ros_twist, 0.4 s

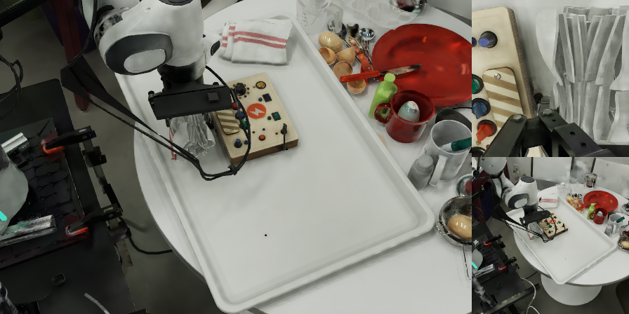R 402 8 76, -1 0 -100, -98 21 1, 59. Camera 201 -725 1060, 22 52 -83, 92 -39 0

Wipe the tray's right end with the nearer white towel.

twist: {linear: {x: 0.000, y: 0.003, z: -0.062}, angular: {x: 0.01, y: 0.00, z: 0.00}}
gripper: {position: 0.077}
